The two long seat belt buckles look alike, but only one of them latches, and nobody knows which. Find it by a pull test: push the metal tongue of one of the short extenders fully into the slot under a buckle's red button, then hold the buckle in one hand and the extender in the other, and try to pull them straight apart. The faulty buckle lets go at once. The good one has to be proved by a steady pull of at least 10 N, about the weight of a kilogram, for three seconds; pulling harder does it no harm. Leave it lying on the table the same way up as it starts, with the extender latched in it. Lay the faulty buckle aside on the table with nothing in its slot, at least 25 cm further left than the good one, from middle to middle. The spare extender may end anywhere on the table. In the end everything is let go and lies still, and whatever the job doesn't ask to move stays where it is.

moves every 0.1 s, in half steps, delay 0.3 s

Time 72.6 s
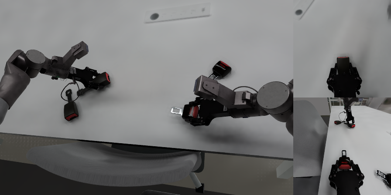C557 R482661323419553525529500596050e559596235 L396669375552585513525500403049e350588288

L498504498
L498504498
L498504498
hold
L498490498
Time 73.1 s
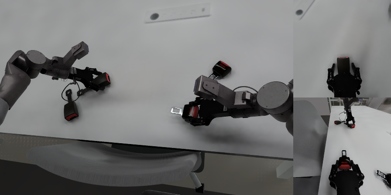C557 R482661323419553525529500596050e559596235 L396669375552584514525500403069e350588288

L500476500
L500468502
L500466502
L500466502e490476502
L502466502e490474504
L498468502
L498468502
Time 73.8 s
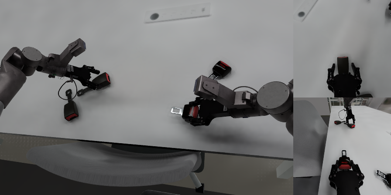C557 R482661323419553525529500596050e559596235 L396664375552585514526500403069e347586287

L500478502
L500490500
hold
hold
hold
